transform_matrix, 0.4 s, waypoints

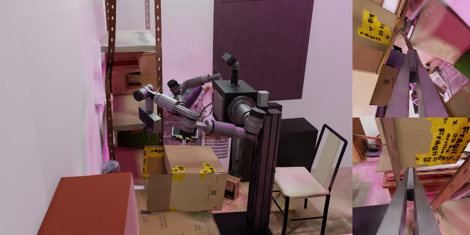R 292 24 180, 18 92 -36, 98 -15 10, 0. L 489 150 317, 0 -24 -97, 48 -85 21, 0. Camera 527 1773 1033, -10 -93 -34, -99 11 0
right matrix: -0.037 0.984 0.177 0.292 0.370 -0.151 0.917 0.024 0.928 0.100 -0.359 0.180; gripper: 0.000
left matrix: 0.878 0.478 -0.003 0.489 0.464 -0.853 -0.238 0.150 -0.116 0.207 -0.971 0.317; gripper: 0.000

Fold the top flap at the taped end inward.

right matrix: -0.038 0.983 0.178 0.292 0.370 -0.151 0.917 0.024 0.928 0.100 -0.358 0.180
left matrix: 0.877 0.481 -0.004 0.491 0.467 -0.853 -0.232 0.144 -0.115 0.202 -0.973 0.292
